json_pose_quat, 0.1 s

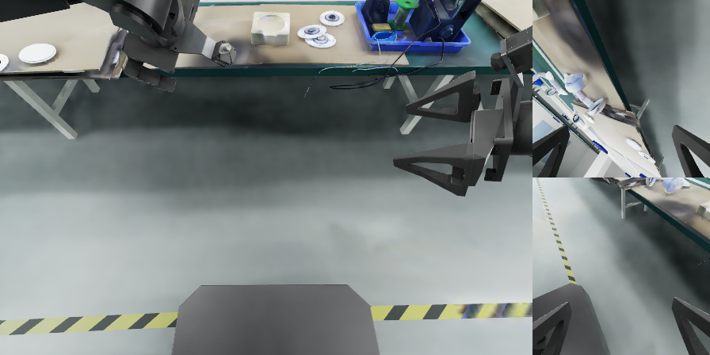R 427 -166 153, 37 78 -50, 90 -43 0, 99. L 611 189 154, 61 21 -76, -78 32 -53, 99. Base. Camera 220 27 397, 50 0 -87, 0 -100 0
{"right": {"position": [0.427, -0.166, 0.153], "rotation": [0.268, -0.733, -0.461, -0.422], "gripper": 0.099}, "left": {"position": [0.611, 0.189, 0.154], "rotation": [0.326, -0.572, 0.745, -0.108], "gripper": 0.099}, "base": [0.000, 0.000, 0.000]}

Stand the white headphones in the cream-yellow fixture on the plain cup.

{"right": {"rotation": [0.269, -0.734, -0.460, -0.422]}, "base": [0.009, 0.003, -0.005]}
